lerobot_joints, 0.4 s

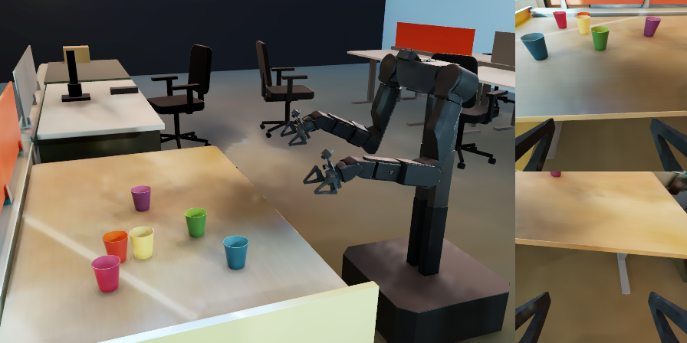R joints -11 11 -1 -104 -3 3 56, 616 -266 155, 86 -7 -50, 1 -99 15, 99. L joints 23 -6 0 79 6 -2 -32, 721 237 128, 94 -2 -35, -2 -100 0, 99. Torso joints 80. Base. Camera 1431 1741 787, -30 -89 -34, -95 32 0
{"right_j1.pos": -11.4, "right_j2.pos": 10.5, "right_j3.pos": -0.9, "right_j4.pos": -104.0, "right_j5.pos": -2.6, "right_j6.pos": 2.5, "right_j7.pos": 55.7, "right_grip.pos": 99, "left_j1.pos": 22.6, "left_j2.pos": -6.1, "left_j3.pos": -0.2, "left_j4.pos": 79.4, "left_j5.pos": 6.2, "left_j6.pos": -2.1, "left_j7.pos": -32.4, "left_grip.pos": 99, "t1.pos": 80.0, "forward.pos": 0.0, "left.pos": 0.0, "turn_left.pos": 0.0}

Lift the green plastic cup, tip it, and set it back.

{"right_j1.pos": -11.4, "right_j2.pos": 10.5, "right_j3.pos": -0.9, "right_j4.pos": -104.0, "right_j5.pos": -2.6, "right_j6.pos": 2.5, "right_j7.pos": 55.7, "right_grip.pos": 99, "left_j1.pos": 22.6, "left_j2.pos": -6.1, "left_j3.pos": -0.2, "left_j4.pos": 79.3, "left_j5.pos": 6.2, "left_j6.pos": -2.1, "left_j7.pos": -32.4, "left_grip.pos": 99, "t1.pos": 80.0, "forward.pos": 9.3, "left.pos": 0.0, "turn_left.pos": 0.0}
